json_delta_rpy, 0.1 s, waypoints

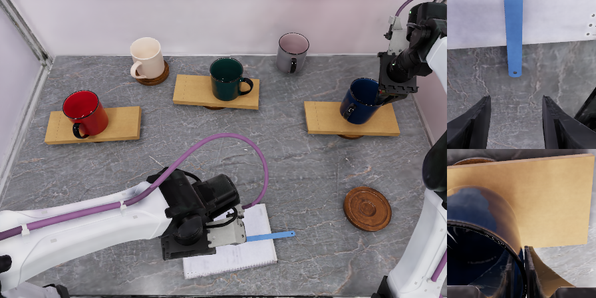R 488 -393 112, 39 -5 -92, -11 -99 1, 6. L 144 101 61, 0 1 -100, -99 -12 0, 36. Camera 1 -5 718, 49 0 -87, 0 -100 -1

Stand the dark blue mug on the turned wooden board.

{"right": {"position": {"x": 1.4, "y": 2.9, "z": -19.5}, "rotation": {"roll": 0.3, "pitch": -0.2, "yaw": 1.0}, "grip": 0.00}, "left": {"position": {"x": -0.5, "y": 0.3, "z": 0.3}, "rotation": {"roll": 0.1, "pitch": 0.1, "yaw": 0.4}, "grip": 0.42}}
